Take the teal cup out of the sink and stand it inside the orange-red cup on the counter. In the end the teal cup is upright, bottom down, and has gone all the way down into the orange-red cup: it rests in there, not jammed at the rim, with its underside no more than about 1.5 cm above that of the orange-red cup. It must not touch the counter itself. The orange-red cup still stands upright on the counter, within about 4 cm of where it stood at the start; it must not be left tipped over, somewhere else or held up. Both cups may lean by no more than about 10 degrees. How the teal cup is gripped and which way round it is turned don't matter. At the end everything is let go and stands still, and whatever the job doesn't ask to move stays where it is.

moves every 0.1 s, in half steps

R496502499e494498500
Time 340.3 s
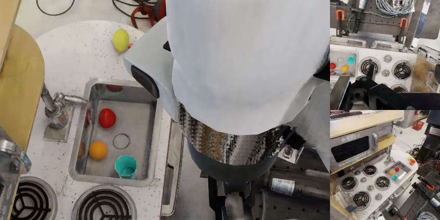C564 R517620284510599495503494400088e629531292

R484512491493498499500e477494502
R464524483486496498500e452488507
R447538479477496496500e424484509
R431550479474498497500e406486510
R422564481473500498500e391492508
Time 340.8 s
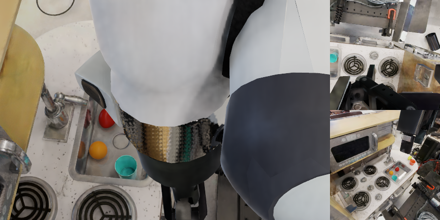C564 R505629280512597478505478403088e613529294

R411580488473502501500e376500508
R405598498473506501500e364510506
R402614514476508504500e357524503
R403634531483510504500e352538499
R414648550491514505500e356554494
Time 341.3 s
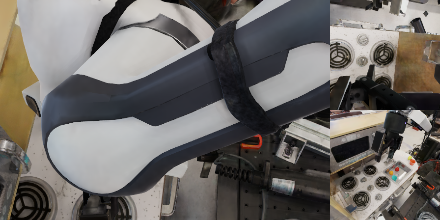C564 R482660284508591460498460409088e578535295

R427662569498514506500e361568491
R444668586505514507500e371580489
R464672603512514507500e383590488
R481664610519512505500e396596483
R497652615523508504500e410598482
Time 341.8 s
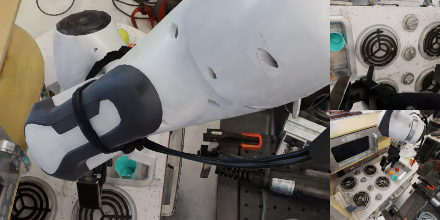C564 R473704310500595469488469406088e547557292

R510636616524504502500e425598481
R520616610524502502500e440592484
R524594599523502501500e455580485
R523570579520500501500e468566489
R516548558516498500500e479548490
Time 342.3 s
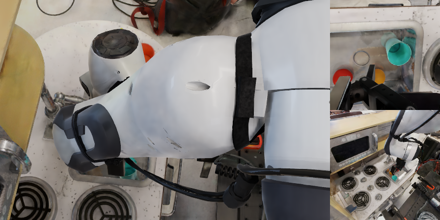C564 R480731336499599489487489401088e534578289

R509524533508500499500e490528494
R501506511e497510495
hold
hold
hold
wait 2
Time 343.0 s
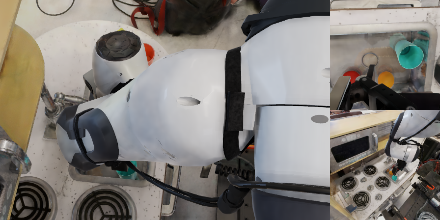C564 R480733339500600491487491401088e532581288

R498508496500500500460
R497518495500500500460
R495526496502500501460
R496528499502500501460
R496526499499500502462
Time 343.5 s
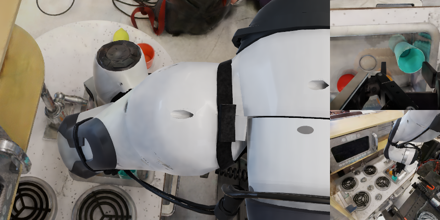C564 R480737338500600492487492401052e531584288

R494524500499500502472
R496526502500500500481
R497526500500500500490
R497526500
R497524503
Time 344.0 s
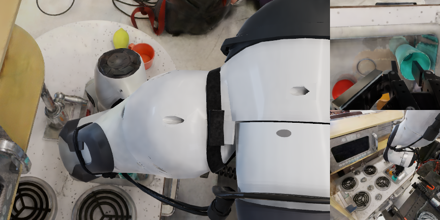C564 R480743338500600491487491401028e529589289

R497522503
R496518502
R496516499
R497516500
R499518502
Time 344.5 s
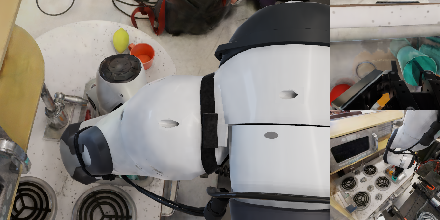C564 R480747338500600491487491401028e529592290

R497512503
R496506502
R497502500502500501472
R498504499502500501472
R500504500500500500475
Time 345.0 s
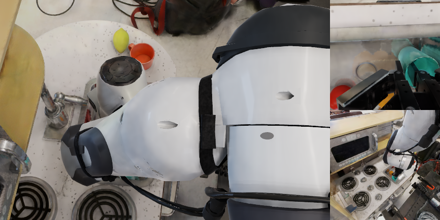C564 R480749338499600491487491401011e528594291

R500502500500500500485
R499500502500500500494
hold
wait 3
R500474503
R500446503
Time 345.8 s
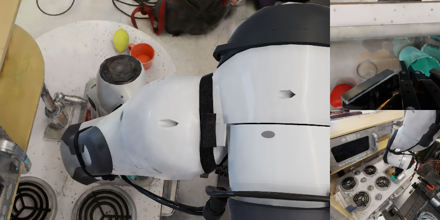C564 R479746339499600492487492401004e529592291

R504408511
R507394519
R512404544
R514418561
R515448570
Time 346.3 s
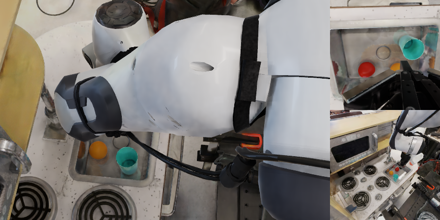C564 R481723350499600492487492401000e534576291

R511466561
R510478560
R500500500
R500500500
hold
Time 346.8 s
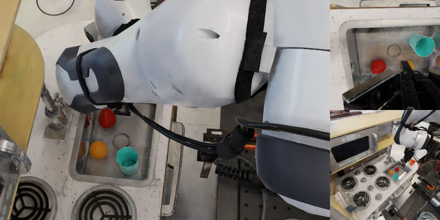C564 R482720357499600492487492401000e535575295

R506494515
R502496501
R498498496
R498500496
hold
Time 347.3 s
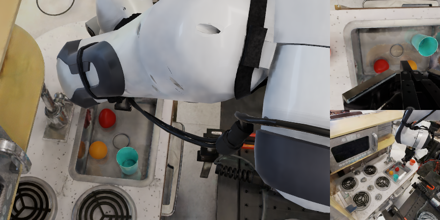C564 R482719358499600491487491401000e535575295

hold
R498500480503516500540
R497502463504530498540
R494504451506532500540
R495508454504534498540
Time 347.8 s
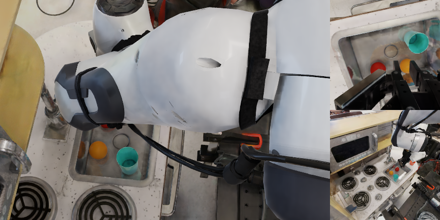C564 R481720351498600494467494406025e535575289

R497512463504534498540
R494516466504534498540
R496524465504534498540
R497528466504534498540
R496528476504530498532
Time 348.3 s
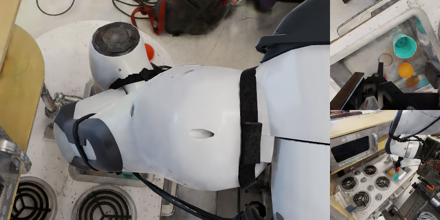C564 R480725342499600497439498421068e534578281

R493524481503524500524
R494522485503520500515
R496512492503512500506
R498512493
R497510495500504500500
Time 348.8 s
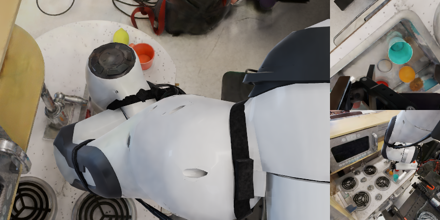C564 R480729339500600500429500429088e533582277

R498514496500506500500
R497516495500506500500
R496516492
R497514495502504501500
R497508497
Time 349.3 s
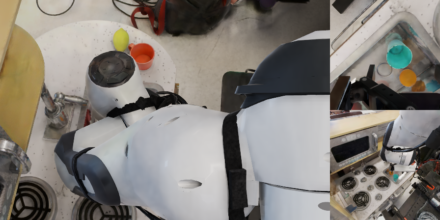C564 R480733338500600500426500432088e533584277

R498504499
hold
hold
R498524499499500502478
R500544497499500502478
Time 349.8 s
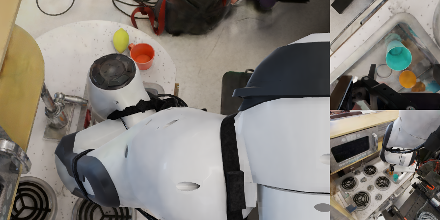C564 R480735337500600499426499433080e532586277

R500552503500500500482
R497536503500500500492
R494522498
R497520497
R499522502
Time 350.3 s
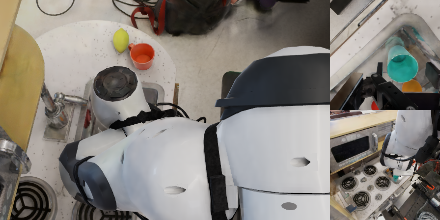C564 R480744337500600499426500433066e530593279

R499520502
R497516500
R497514500
R497516500
R499510502
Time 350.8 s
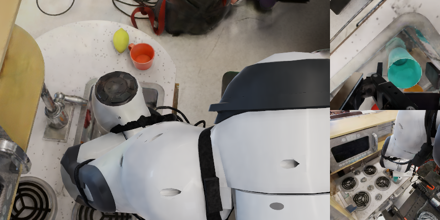C564 R480747337500600499426500433066e529596280

R499506502
R497502500500500500460
R498502499500500500460
R500502500500500500460
R500502500500500500460
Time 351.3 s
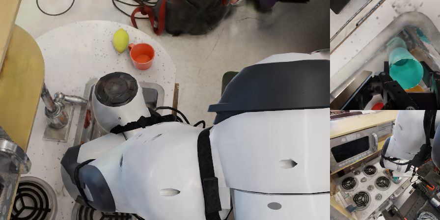C564 R480748337500600500426500433049e529596280

R500502500500500500460
R500502500500500500460
R500472500500500500460
R500442503
R504402514
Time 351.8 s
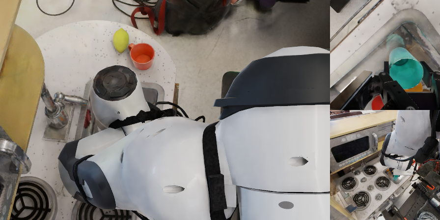C564 R479741338499600500426499433049e530591279

R509386523
R513398553
R515414573
R515448578
R513470566
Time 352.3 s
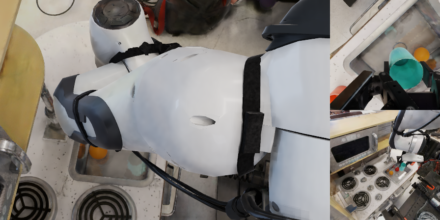C564 R482719354499600500426499433049e534577283

R510480560
R505486541
R505488546
R506492558
R509490573
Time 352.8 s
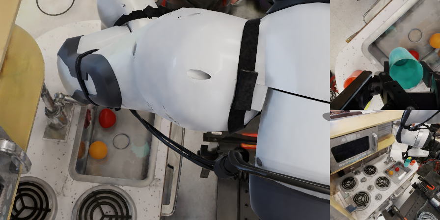C564 R484716369500600500426500433049e533578290

R506494552
R505496546
R506498552
R507498569
R506496555
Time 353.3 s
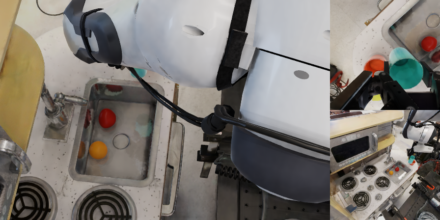C564 R485715384500600500426499433049e532581299

R503498539
R503500531
R504502532
R506498531
R504496524
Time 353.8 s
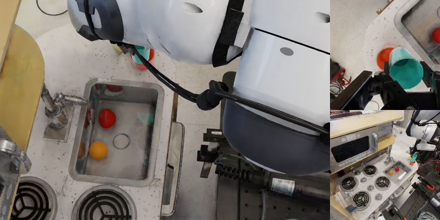C564 R486715393499600500426499433049e532584305

R501498517
R501500514
R503500515
R503498515
R503498515
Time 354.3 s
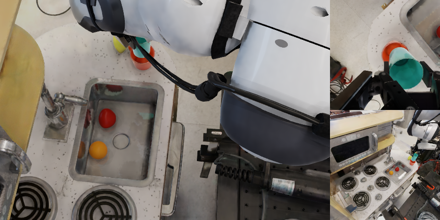C564 R487715396500600500426499433049e532585308

R502498510
R502498504
hold
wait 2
R500518500
R500540500
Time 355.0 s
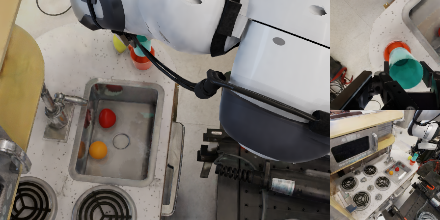C564 R487717397500600499426500432049e532586309

R499550502
R496542505
R496526502
R496520502
R499520502
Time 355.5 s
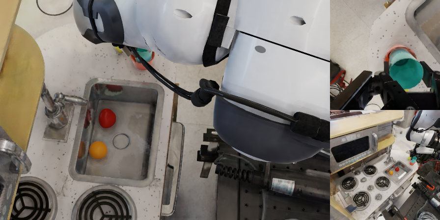C564 R487726397500600499426500433049e531593311

R497516500
R497514500
R499514502
R497516503
R497514503
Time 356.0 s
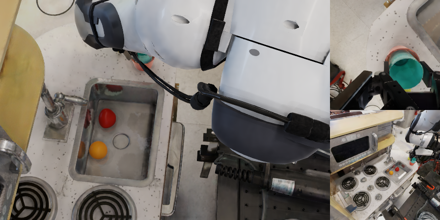C564 R487730397500600499426500433049e530595312

R497506500
hold
hold
hold
R500502500500500503539
R500500500502500501539
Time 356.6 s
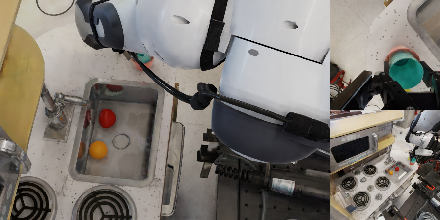C564 R487730397500600500426499433053e530595312

R500494500500500500539
R500486500500500500531
R500450500500500500522
R503420500500500500514
R501406496498500499505
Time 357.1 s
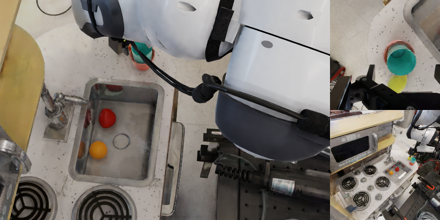C564 R486719398499600500426499432087e531589310

R505418497
R506460500
R504490498
R504504501
hold
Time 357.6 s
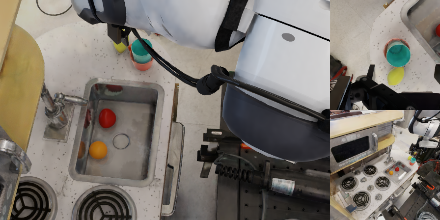C564 R487712397500600499426499432087e533583308

hold
hold
hold
hold
hold
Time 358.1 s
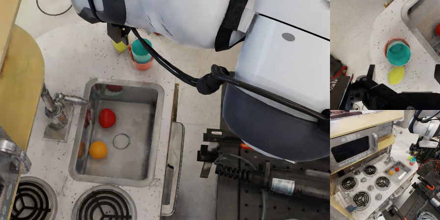C564 R487712397500600500426499433087e533583308

hold
hold
hold
hold
hold
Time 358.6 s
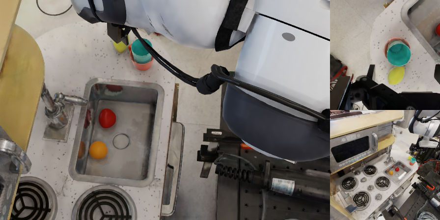C564 R487712397500600499426499433087e533583308

hold
hold
hold
hold
hold
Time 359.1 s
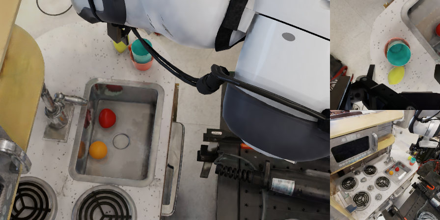C564 R487712397500600499426499433087e533583308

done
